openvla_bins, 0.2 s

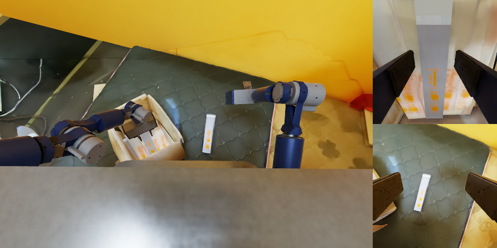R 212 -104 717, -3 -10 99, 100 -6 2, 86. L -224 67 982, 0 44 90, 88 -42 21, 55. Base. Camera 959, 0 -45 -89

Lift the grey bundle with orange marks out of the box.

128 128 129 128 128 128 255 130 131 129 128 129 129 162 128 128 128
